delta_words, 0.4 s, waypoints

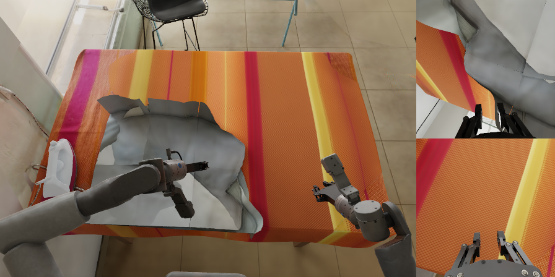R 338 883 294, -9 80 60, 93 -16 34, 26. L -45 837 349, 41 81 42, -90 43 5, 24. Camera 1013, -2 88 47, 100 3 0

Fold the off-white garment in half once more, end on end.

R right 0 close 1 L left 51 up 37 near 49 tipaway 1 cw 1 tipleft 3 open 1
